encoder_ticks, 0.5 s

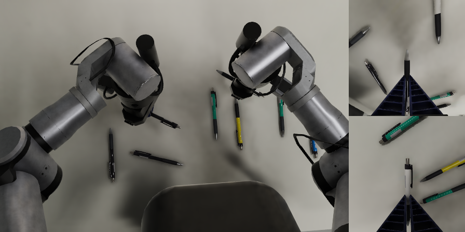R joints -46 -30 31 -80 -39 90 67, 433 -179 61, 8 -5 -100, -84 53 -9, 8. L joints -60 28 -53 -74 63 86 -21, 373 63 63, -8 -5 -100, 86 -51 -4, 8. Camera 130 16 1138, 21 -2 -98, -8 -100 0
1524,1704,2403,1134,1600,3071,2814,8,1361,2364,1441,1212,2770,3031,1810,8

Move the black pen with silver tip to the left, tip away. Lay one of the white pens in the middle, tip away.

1563,1796,2398,1059,1681,3165,3116,0,1419,2498,1403,1044,2767,3012,2017,0
